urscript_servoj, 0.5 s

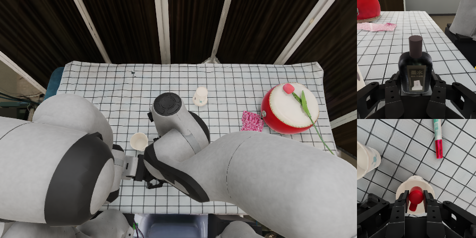R joints 6 5 34 -145 -5 148 -36, 351 45 106, -1 0 -100, 56 -83 0, 24. L joints -25 19 19 -166 -97 109 139, 224 41 37, -1 -90 -43, -100 2 0, 46. Camera 158 8 853, 35 2 -94, 9 -100 1
servoj([0.0995, 0.0797, 0.5866, -2.5319, -0.0790, 2.5898, -0.6273]) # right
rq_move(182) # right
servoj([-0.4323, 0.3286, 0.3274, -2.8972, -1.7002, 1.9018, 2.4184]) # left
rq_move(118) # left

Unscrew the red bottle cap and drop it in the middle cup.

servoj([0.0957, 0.0673, 0.5942, -2.5393, -0.0763, 2.5890, -0.6286]) # right
rq_move(254) # right
servoj([-0.4323, 0.3280, 0.3265, -2.8979, -1.7005, 1.8998, 2.4194]) # left
rq_move(237) # left
